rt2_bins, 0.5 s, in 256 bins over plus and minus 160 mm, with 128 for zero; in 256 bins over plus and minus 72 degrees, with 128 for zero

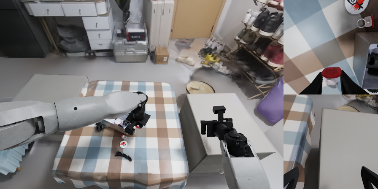R 537 -293 187, 81 -8 -58, 1 -99 15, 89. L 559 66 96, -1 -1 -100, 44 90 -1, 26. Base. Camera 157 57 783, 68 0 -73, 1 -100 2

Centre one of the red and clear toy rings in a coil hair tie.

0 128 128 128 128 128 128 2 223 179 119 129 130 155 255 128 128 128
